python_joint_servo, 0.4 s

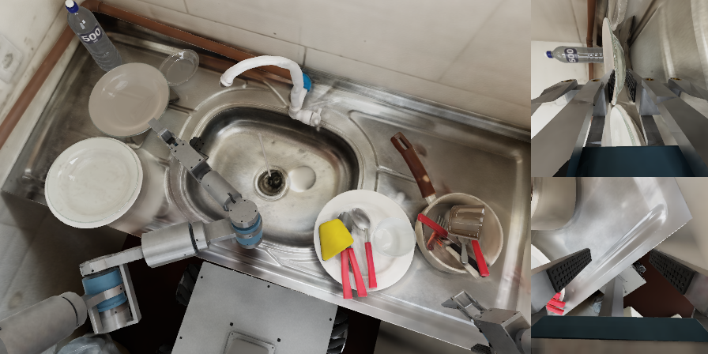R joints 138 -103 -59 -115 -54 141 -18, 339 -403 60, 1 0 -100, -68 -73 -1, 93. L joints -115 -100 148 -67 50 115 -14, 576 385 43, 45 81 -37, -16 -33 -93, 19. Camera 307 18 912, 25 8 -96, 30 -96 0
right.servo_j([2.410, -1.798, -1.031, -2.004, -0.948, 2.469, -0.317])
right.gripper.move(0.093)
left.servo_j([-2.000, -1.751, 2.583, -1.163, 0.871, 2.009, -0.237])
left.gripper.move(0.019)

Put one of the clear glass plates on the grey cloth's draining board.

right.servo_j([2.415, -1.792, -1.028, -2.002, -0.948, 2.470, -0.321])
left.servo_j([-2.009, -1.779, 2.602, -1.182, 0.884, 2.062, -0.208])
left.gripper.move(0.020)
